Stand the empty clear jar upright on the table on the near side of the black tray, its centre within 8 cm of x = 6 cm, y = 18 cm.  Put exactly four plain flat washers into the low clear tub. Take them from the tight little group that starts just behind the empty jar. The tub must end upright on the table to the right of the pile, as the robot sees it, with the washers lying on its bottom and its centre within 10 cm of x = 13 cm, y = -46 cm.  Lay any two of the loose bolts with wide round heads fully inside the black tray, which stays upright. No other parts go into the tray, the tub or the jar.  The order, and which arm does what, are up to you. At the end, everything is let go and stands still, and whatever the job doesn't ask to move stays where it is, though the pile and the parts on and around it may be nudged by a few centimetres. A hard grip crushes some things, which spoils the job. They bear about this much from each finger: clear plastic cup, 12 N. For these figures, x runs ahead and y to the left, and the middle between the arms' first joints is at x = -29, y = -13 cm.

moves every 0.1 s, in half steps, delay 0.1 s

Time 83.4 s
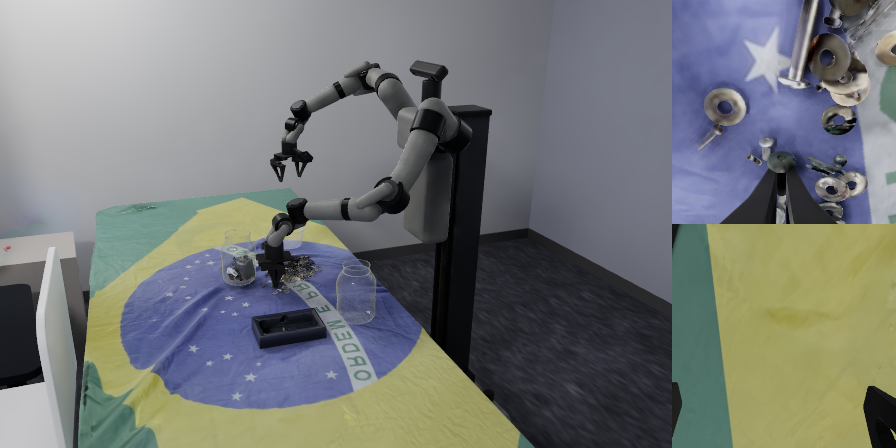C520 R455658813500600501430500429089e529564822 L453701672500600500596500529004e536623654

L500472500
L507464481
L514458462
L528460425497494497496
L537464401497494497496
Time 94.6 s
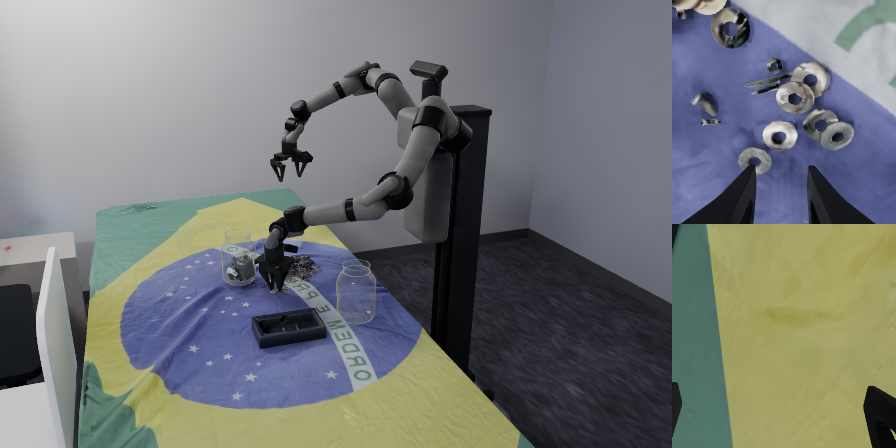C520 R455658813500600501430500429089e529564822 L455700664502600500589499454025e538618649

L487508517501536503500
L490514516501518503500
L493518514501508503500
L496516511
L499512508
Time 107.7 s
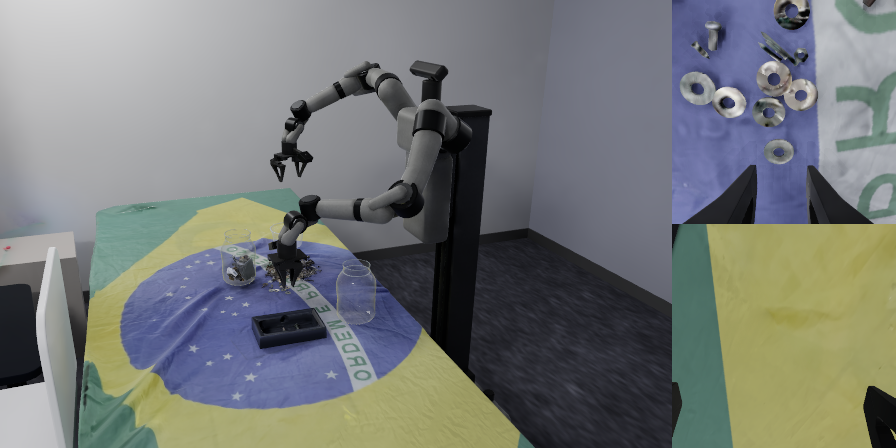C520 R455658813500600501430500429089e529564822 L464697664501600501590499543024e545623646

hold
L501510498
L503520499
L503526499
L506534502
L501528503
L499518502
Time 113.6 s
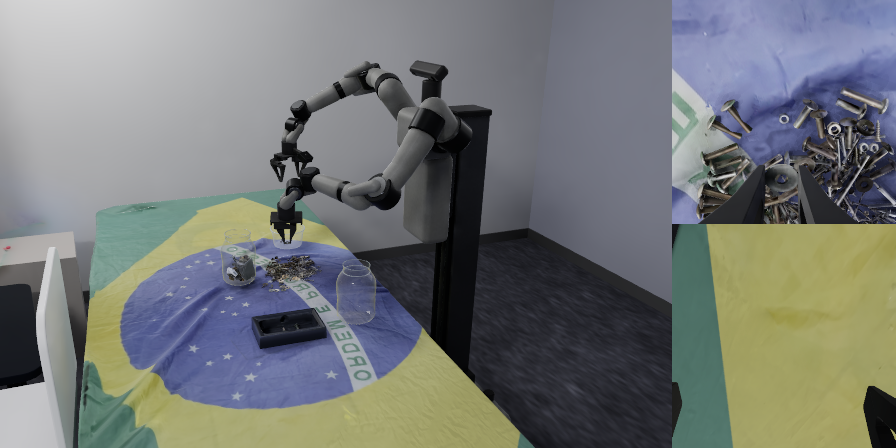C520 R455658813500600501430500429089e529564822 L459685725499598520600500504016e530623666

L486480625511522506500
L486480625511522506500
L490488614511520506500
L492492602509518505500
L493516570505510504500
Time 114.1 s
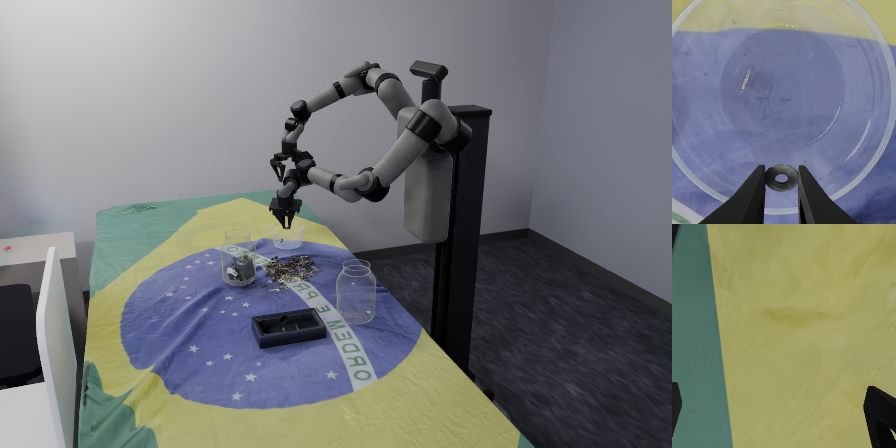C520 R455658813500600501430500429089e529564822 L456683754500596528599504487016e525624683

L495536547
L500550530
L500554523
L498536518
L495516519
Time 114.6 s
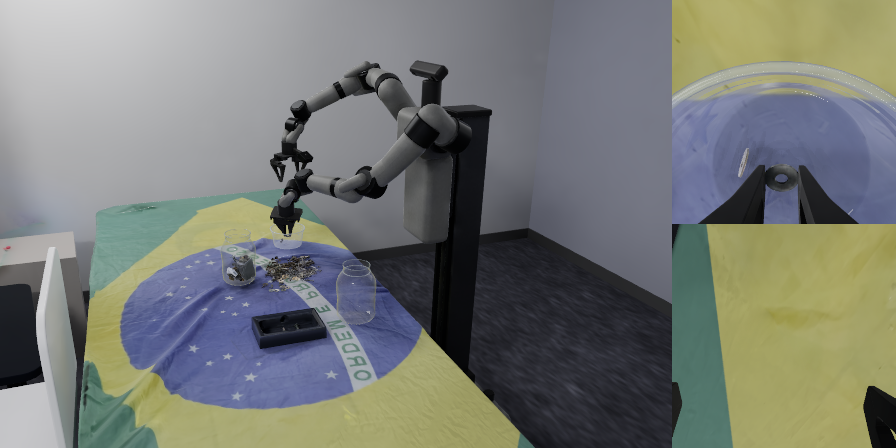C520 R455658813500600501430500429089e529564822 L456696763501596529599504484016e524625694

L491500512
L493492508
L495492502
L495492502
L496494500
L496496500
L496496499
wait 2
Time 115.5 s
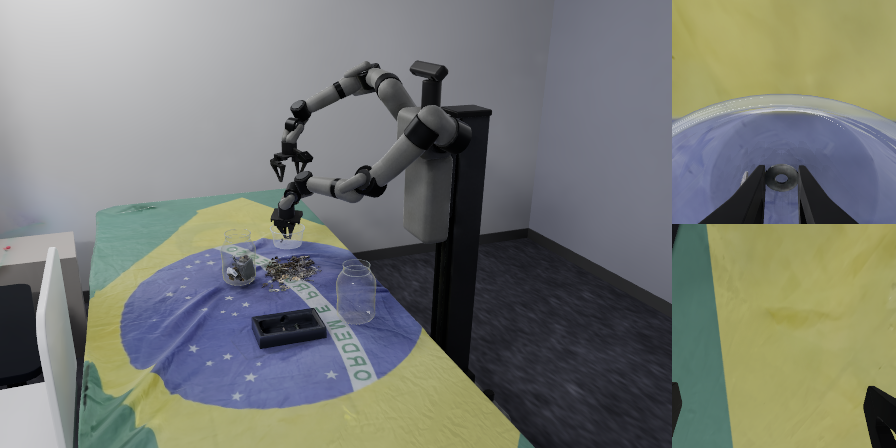C520 R455658813500600501430500429089e529564822 L456697765500596530599505484016e524625696

hold
hold
L498500499500500500517
L500500500500500500517
L501500498500500500509
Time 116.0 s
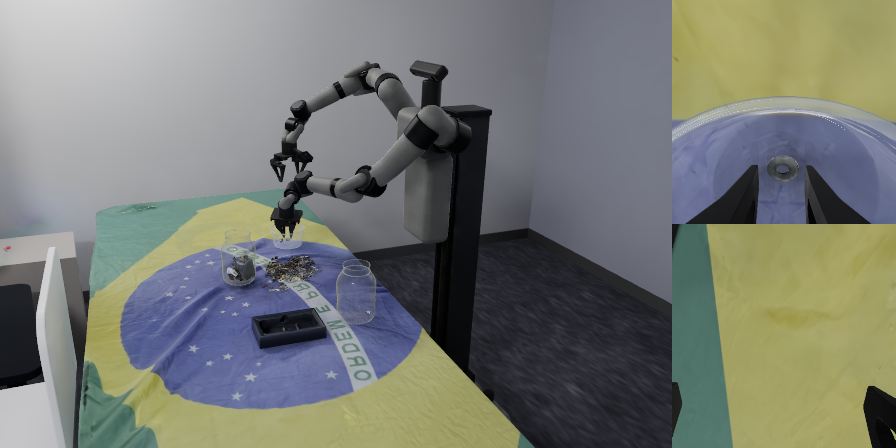C520 R455658813500600501430500429089e529564822 L456697765500595530599505484027e524625696

L500502500
hold
hold
L500490496
L501478492
L502450484
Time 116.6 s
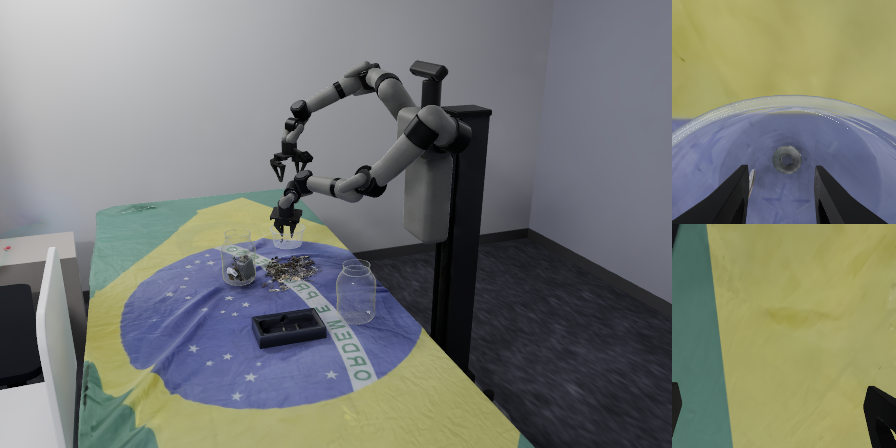C520 R455658813500600501430500429089e529564822 L455695765498595530598507484031e524625695

L505436474
L503442458496504499500
L505458446494508498500
L506488415492516499500
L503506394489526500500
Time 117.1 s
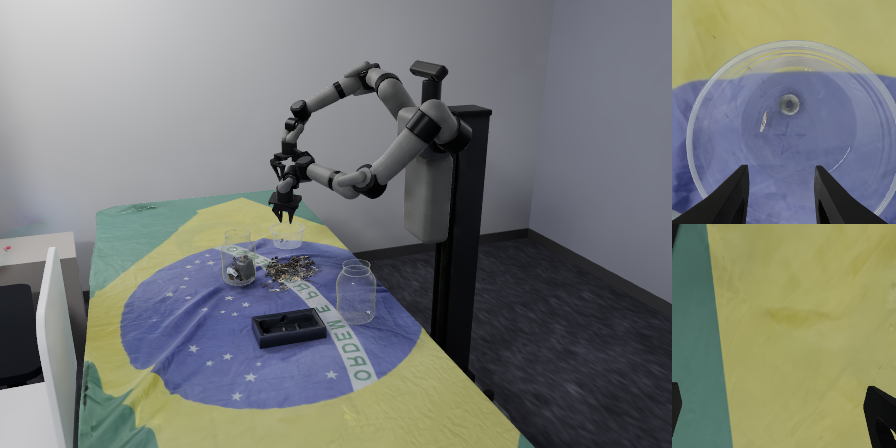C520 R455658813500600501430500429089e529564822 L455680758498596529597509478031e524622684

L503518375487530500500
L503516375489530500500
L504512378489532502500
L504510378489532502500
L504508378489532502500
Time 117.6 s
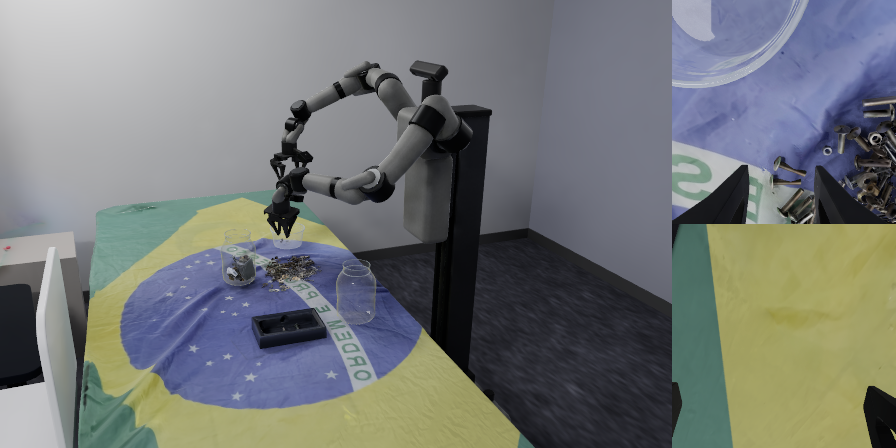C520 R455658813500600501430500429089e529564822 L455683729502598521587509451031e527618666

L503508377489530502500
L502510379487532501500
L501512377487530501500
L501510377488530504495
L500506379490532505495
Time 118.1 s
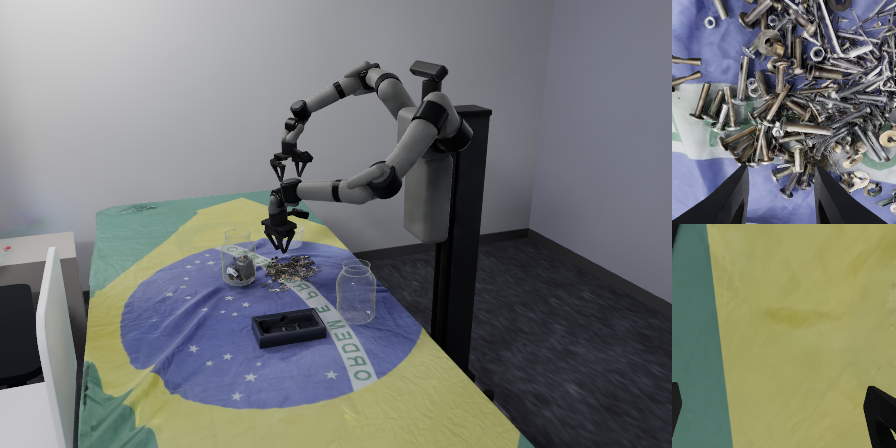C520 R455658813500600501430500429089e529564822 L455685701503599511567506426030e531612655

L499508380490530505500
L497506386490530505500
L500514408490528503500
L499520427493524502500
L499534468497514501500
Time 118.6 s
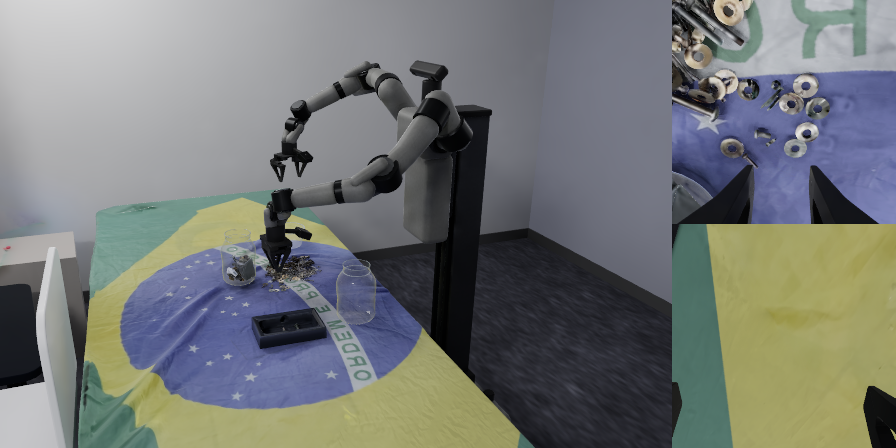C520 R455658813500600501430500429089e529564822 L455688671501600501545500411026e531607652

L501546492
L506546507
L507536509
L501516509
L500504511
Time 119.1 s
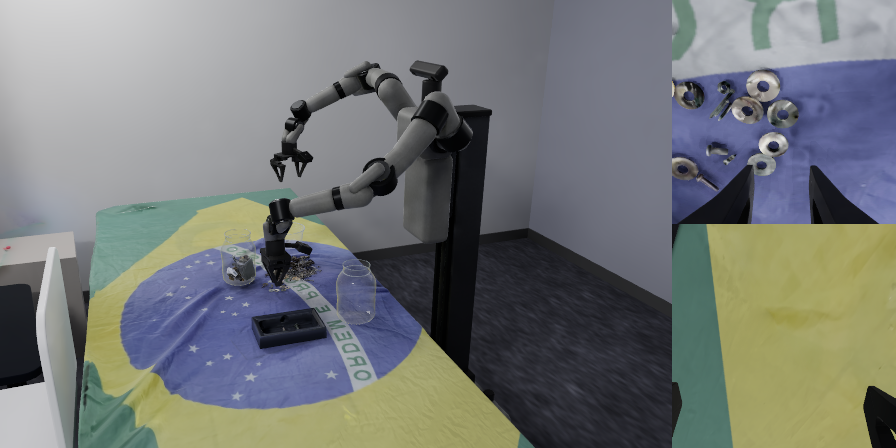C520 R455658813500600501430500429089e529564822 L455696667500600499542499409026e529610656

L501500509
L502502505
L503502503
L503502503
L503502503
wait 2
L505510504500504500500
L509520505500508500500
L507528505500506500500
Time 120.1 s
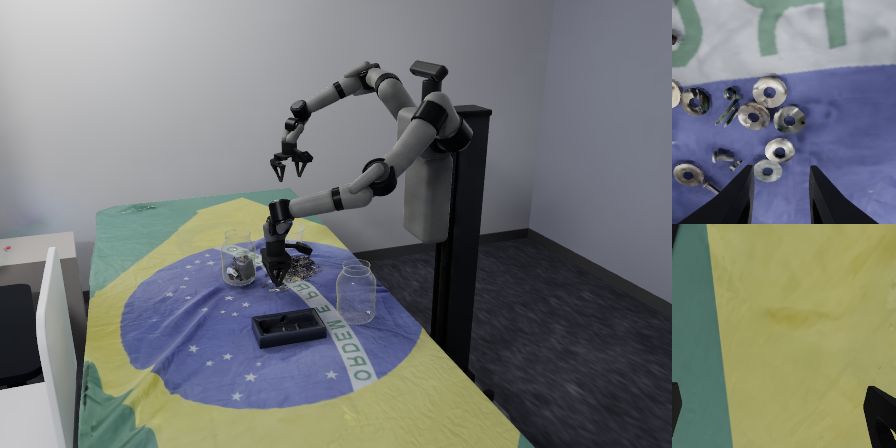C520 R455658813500600501430500429089e529564822 L455697668500600500540500408026e528611657

L502528507
L498520506
L498514506
L497506503
L499504502
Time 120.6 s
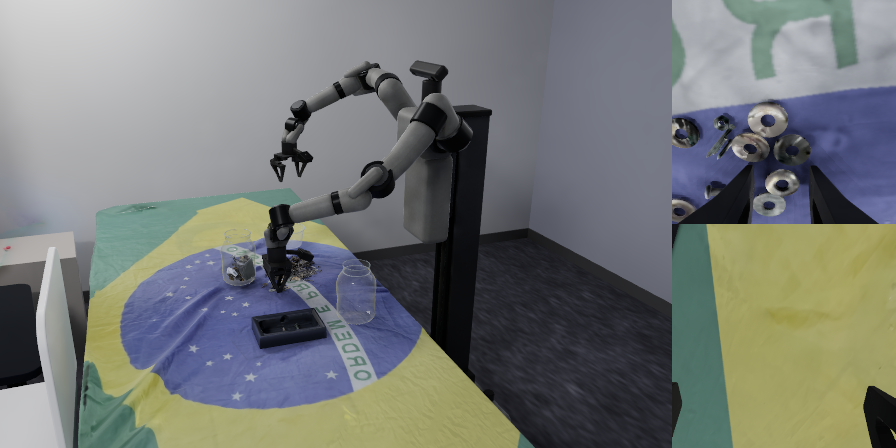C520 R455658813500600501430500429089e529564822 L455702668500600500538500408026e527613659

L499504502
L499504502
L499504502
L499504502
L501504503
L501504503
L499504502
L499504502
L501504503
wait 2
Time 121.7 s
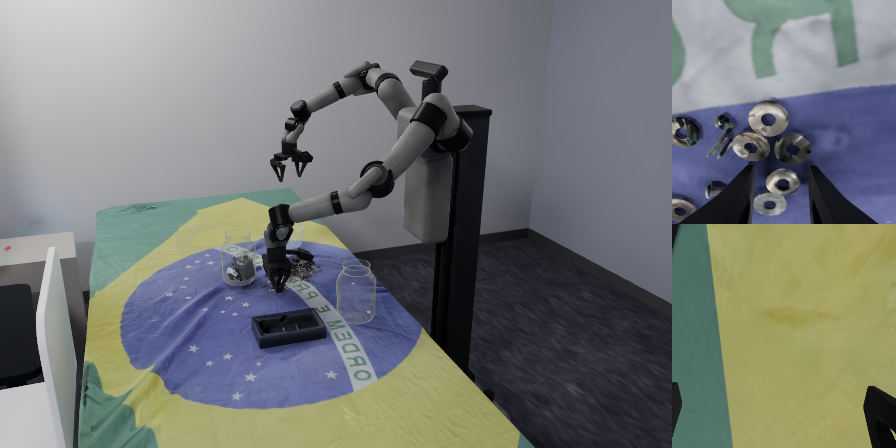C520 R455658813500600501430500429089e529564822 L455702668500600500538500407026e527613660

L502504501500500500485
L502504501500500500485
L501504498500500500493
L501504498
L503504499
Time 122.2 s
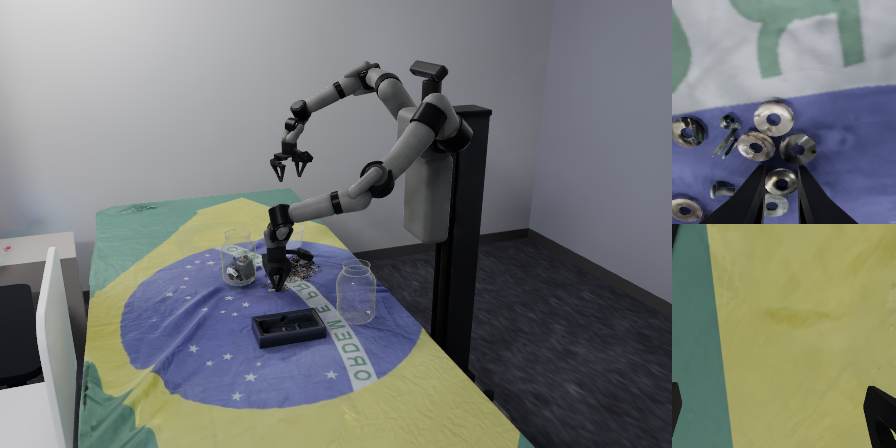C520 R455658813500600501430500429089e529564822 L455702669499600501537501407016e527613660

L503504497
L503504497498500499506
L501502496
L501502496
L503502499
L503504499
L503504499
L503502499
L501502496
L503504499
L503502499
L503502499
L501504498
L503504499
L501498498
L500494496
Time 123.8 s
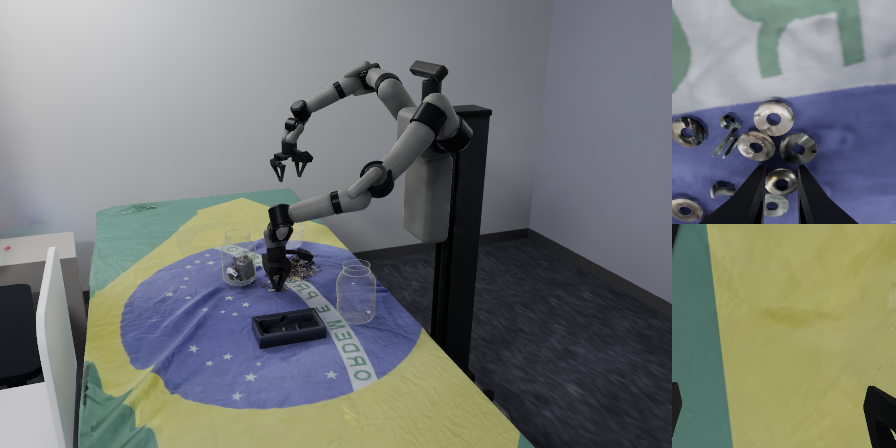C520 R455658813500600501430500429089e529564822 L455702669499600500537501407016e527613660

L499490497
L496484494
L493476489
L494470487
L494456498497494501500
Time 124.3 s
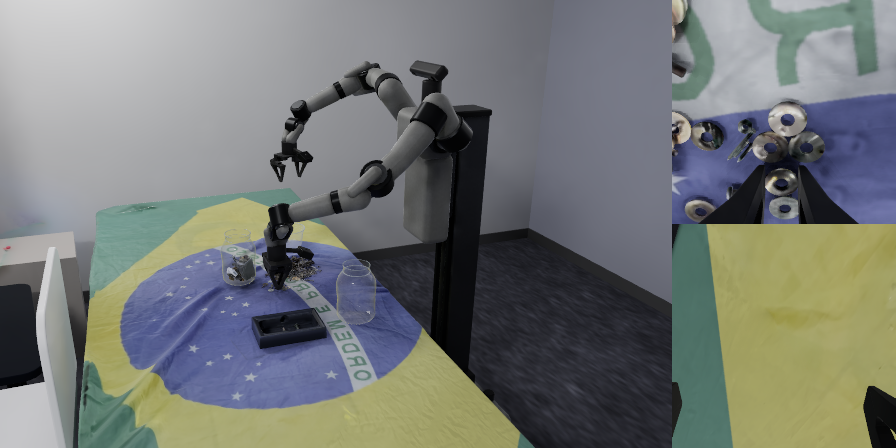C520 R455658813500600501430500429089e529564822 L455701671500600503537502407016e527613659

L494446511497488501500
L494440540499482504500
L495442564498476506500
L500460585500476504500
L500476592500474504500
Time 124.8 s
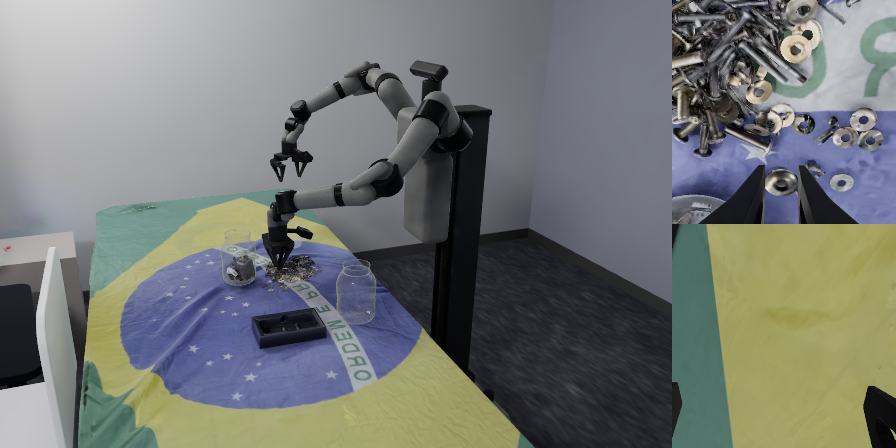C520 R455658813500600501430500429089e529564822 L455689685498600505551505414016e532611653

L503486597501474503500e505532510
L508490605502476501500e499538521
L503490612503476503500
L499484617502478505500
L499482617503478503500
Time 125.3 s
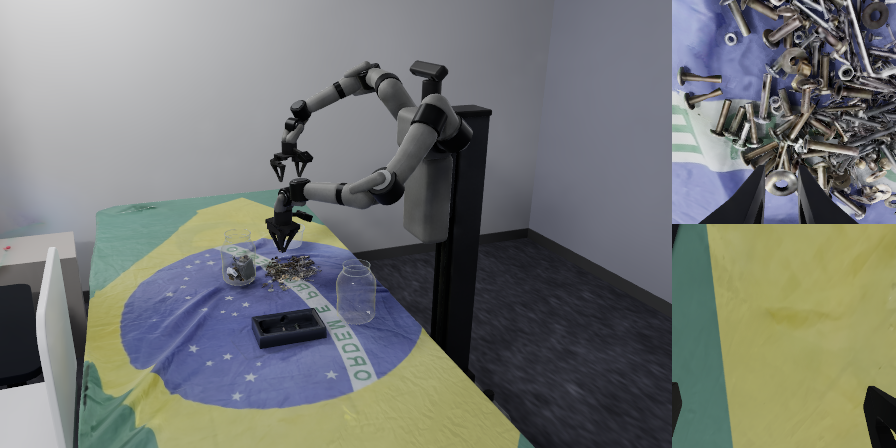C520 R455658813500600501430500429089e529564822 L455687712493600506570509429016e532617658

L502482616503478503500
L501482618503478503500
L501480620503478503500
L499480617503478503500e472496581
L502484611503478503500e473490584
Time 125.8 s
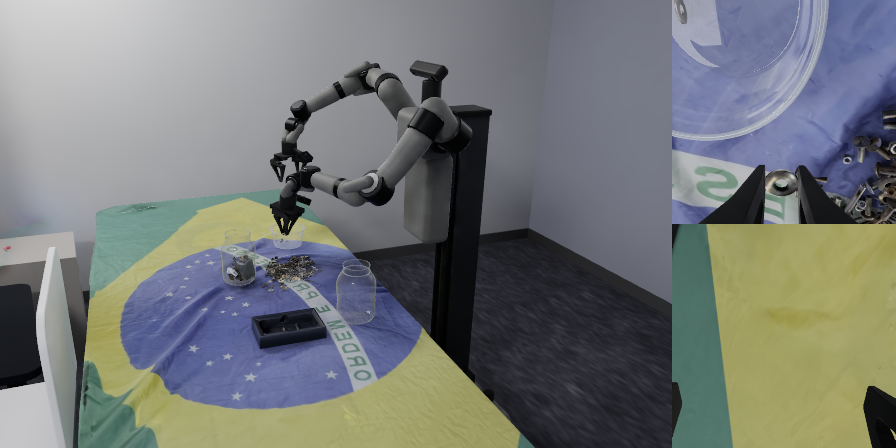C520 R455658813500600501430500429089e529564822 L456684741489599507584513447016e527623674

L498492593503482503500
L492500578504484506500
L492528546503492503500
L492548523
L490558505
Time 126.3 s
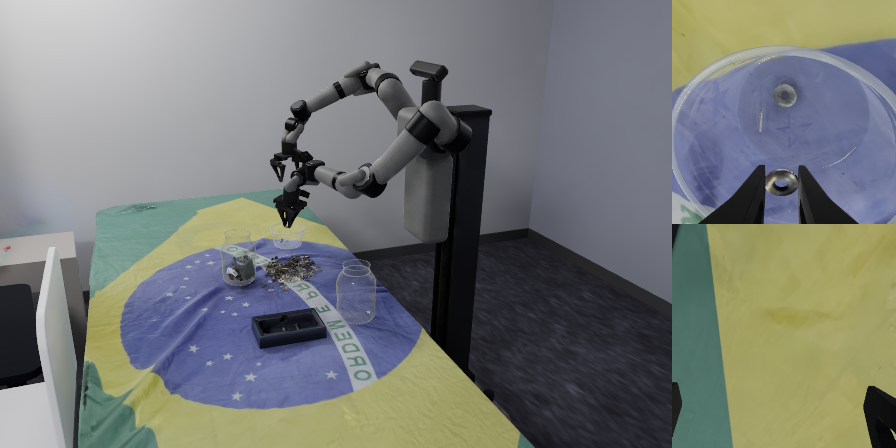C520 R455658813500600501430500429089e529564822 L456687761486599508590516459016e524623691

L490556503
L491534507
L490518509
L492504505
L494496504
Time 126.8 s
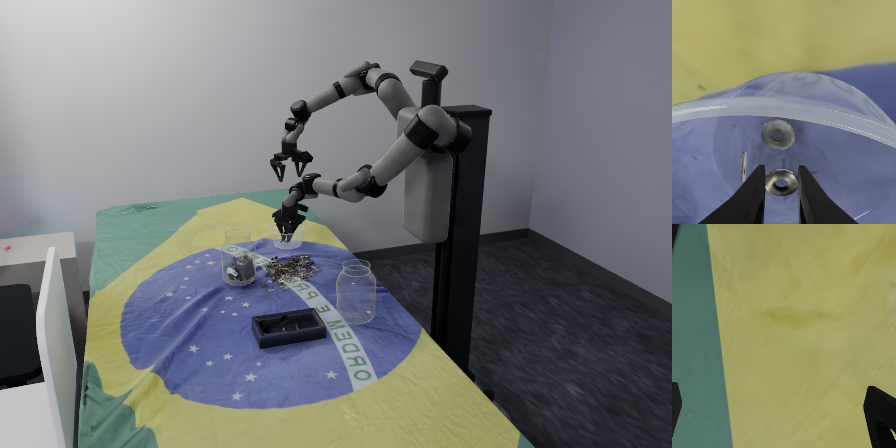C520 R455658813500600501430500429089e529564822 L454699761487599507590515459016e525625697

L496494500
L496494500
L496496499
L494496498
L497498497
L498496499
hold
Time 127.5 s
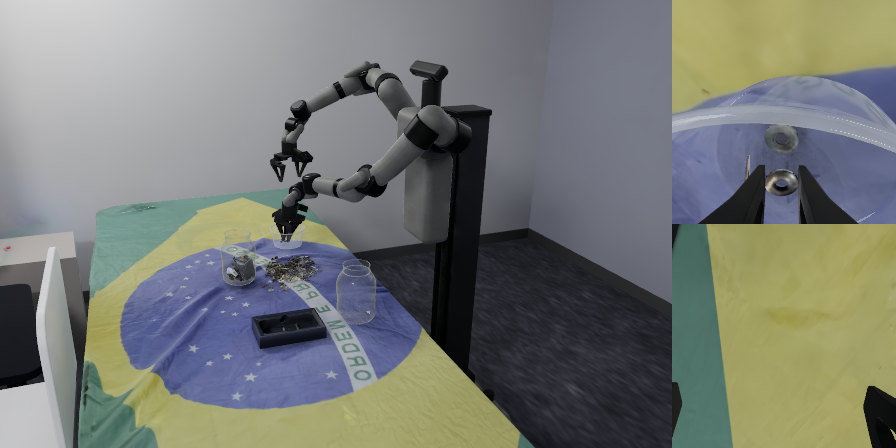C520 R455658813500600501430500429089e529564822 L454699761487599508590515459016e525625697

hold
hold
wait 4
L500502500500498500514
L500502500500500500512
L501502498498500499507
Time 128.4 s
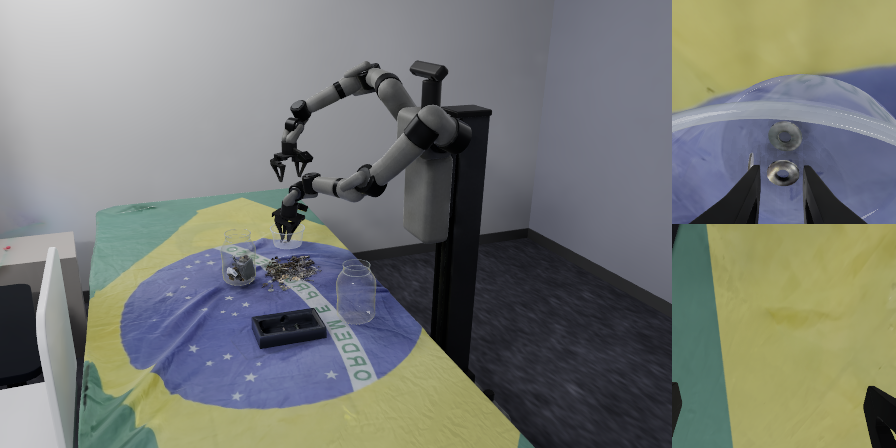C520 R455658813500600501430500429089e529564822 L454698761486599508590516459024e524625697

hold
hold
hold
L500486500
L503474499
L508446496
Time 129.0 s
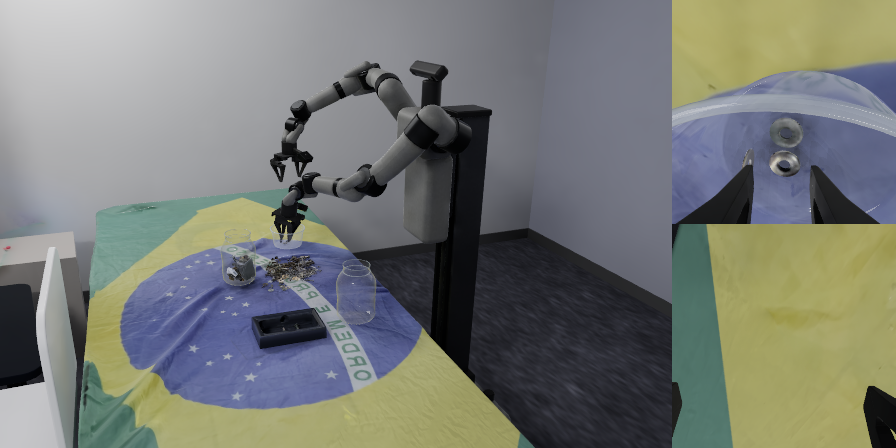C520 R455658813500600501430500429089e529564822 L454697762486599508589516458027e524625696

L512430490
L510436472
L509448459
L503478422496496494500
L496498396496496492500
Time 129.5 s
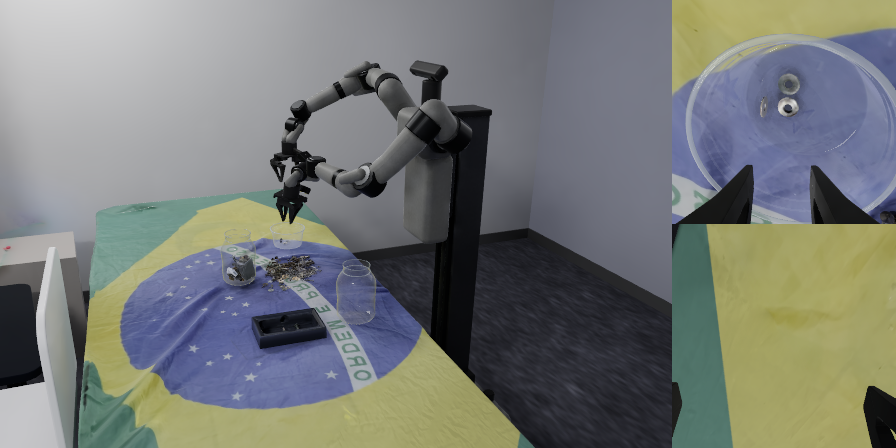C520 R455658813500600501430500429089e529564822 L456680758485599509589517457027e524622687

L494506378495496492500
L498510371495498492500e515476414
L497502375496500494500e516470416
L489496374495500496500
L488496376
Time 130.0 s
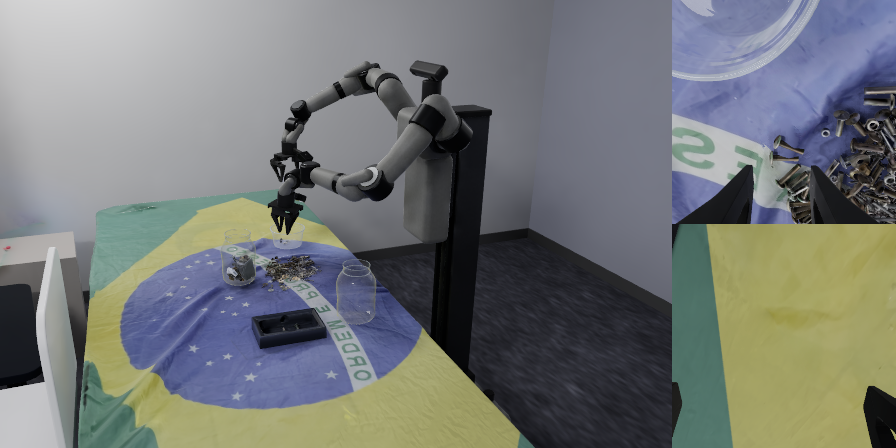C520 R455658813500600501430500429089e529564822 L455680730491599505590510458027e527618668

L496500377496498494500
L496502377496498494500
L494498378498498495500
L496498379498500495500e522462453
L496498377496500494500e517460459
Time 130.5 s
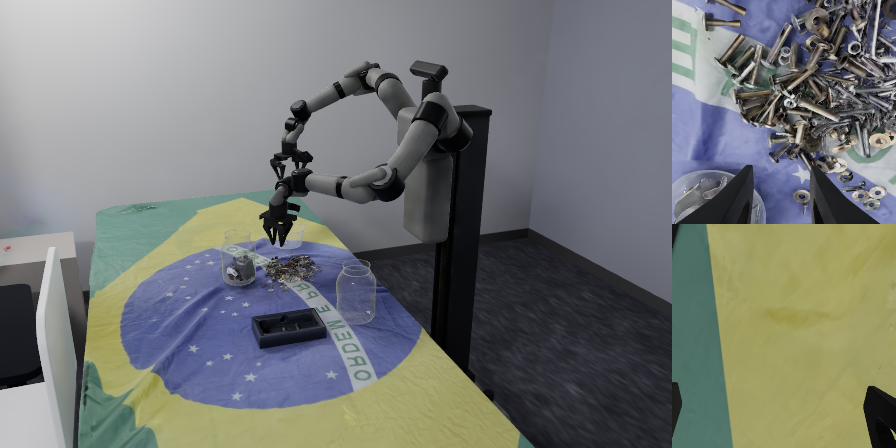C520 R455658813500600501430500429089e529564822 L453680701495600504590506458027e533613653

L493496376496498494500
L492496382
L495510402497498497500
L499522423497498497500
L499542457
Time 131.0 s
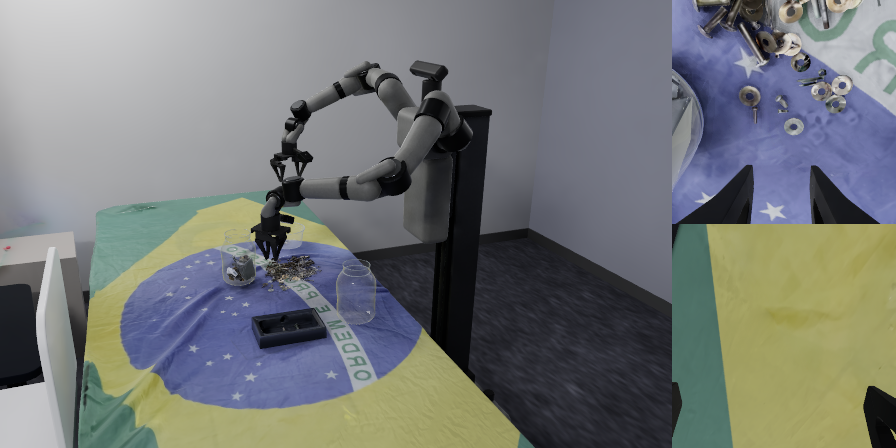C520 R455658813500600501430500429089e529564822 L451680673500600500591500458027e536608647

L498554482
L503564503
L502564511
L501546509
L499530508
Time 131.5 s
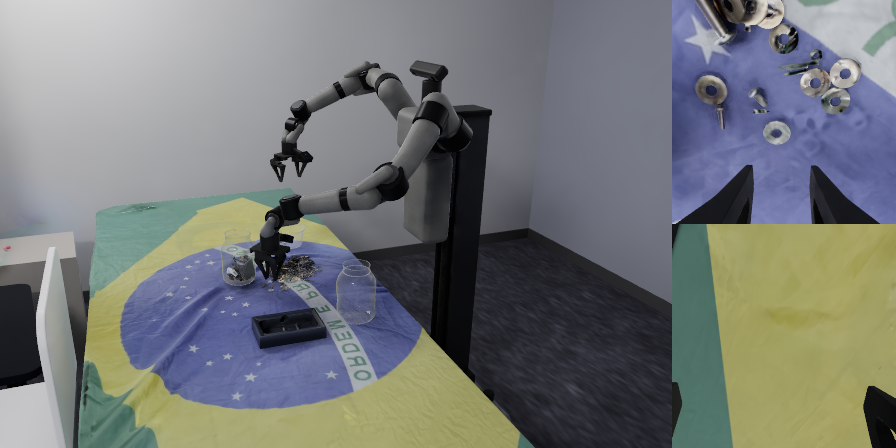C520 R455658813500600501430500429089e529564822 L451694668500600499591499459027e535612649

L497512508
L495502507
L499500504
hold
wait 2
L499512502
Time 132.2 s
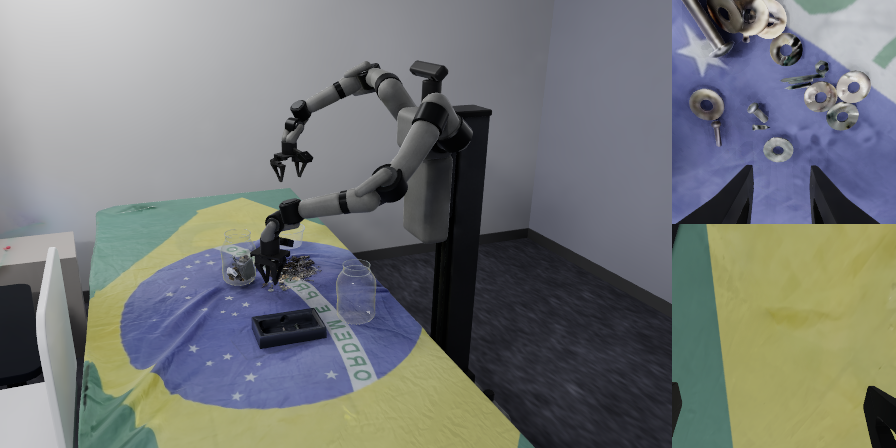C520 R455658813500600501430500429089e529564822 L451696668500600500591500458027e534613651

L501522503
L504528501
L500528504
L497520503
L499514504
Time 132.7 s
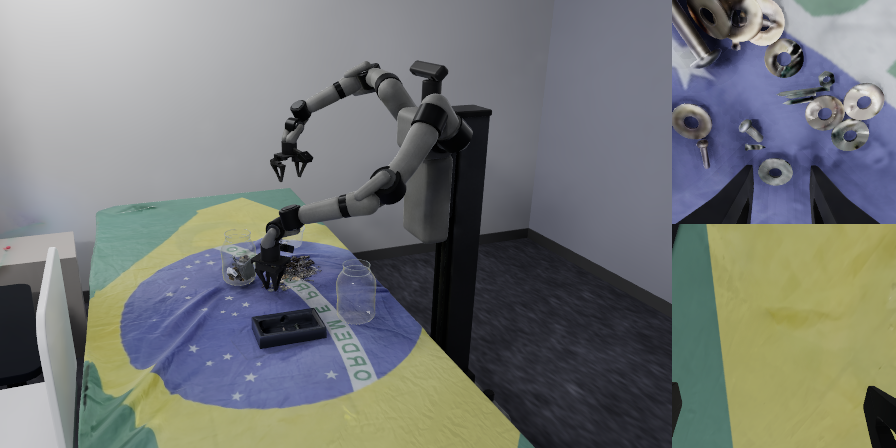C520 R455658813500600501430500429089e529564822 L451701668500600500591500458027e534615653

L499506504
L500506504
L501506503
L503506503
L503506503
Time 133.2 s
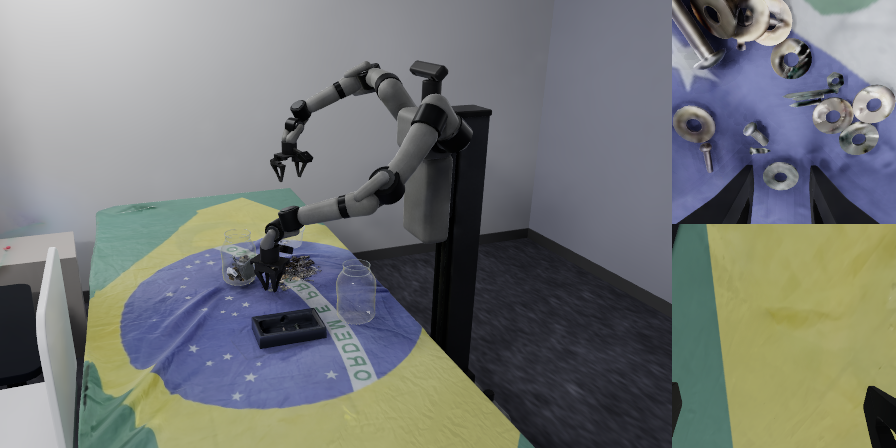C520 R455658813500600501430500429089e529564822 L450702668500600500591500458027e533616654

L501504503
L501504503
L501504503
L503504503
L503504503
L501504503
L502504501
L501504503
L501504503501500498485
L503504503501500498485
L506504502501500498493
L504504500
L504504500
